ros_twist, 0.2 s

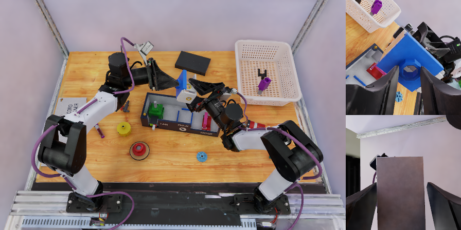R 353 -34 263, 80 57 19, -2 34 -94, 70. L 359 18 289, 24 -97 -2, -72 -20 67, 32. Camera -171 17 974, 50 1 -87, 1 -100 0

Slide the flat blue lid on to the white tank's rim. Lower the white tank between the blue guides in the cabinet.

right_twist: {linear: {x: -0.037, y: -0.023, z: -0.001}, angular: {x: 0.00, y: -0.02, z: 0.00}}
right_gripper: {position: 0.071}
left_twist: {linear: {x: 0.000, y: 0.000, z: 0.000}, angular: {x: 0.00, y: 0.00, z: 0.00}}
left_gripper: {position: 0.000}
